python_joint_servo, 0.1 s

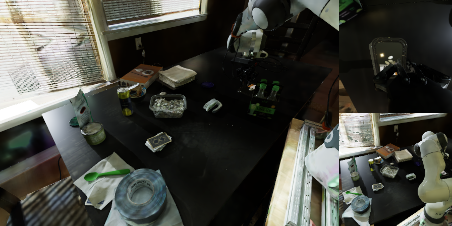R joints -23 64 -39 -84 42 129 30, 401 -554 28, -8 2 -100, 97 -22 -9, 27. Camera 205 496 530, 49 -63 -60, -80 -60 -3
arm.servo_j([-0.394, 1.122, -0.672, -1.466, 0.737, 2.258, 0.522])
arm.gripper.move(0.027)

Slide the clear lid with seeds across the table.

arm.servo_j([-0.396, 1.119, -0.671, -1.464, 0.739, 2.256, 0.517])
arm.gripper.move(0.028)
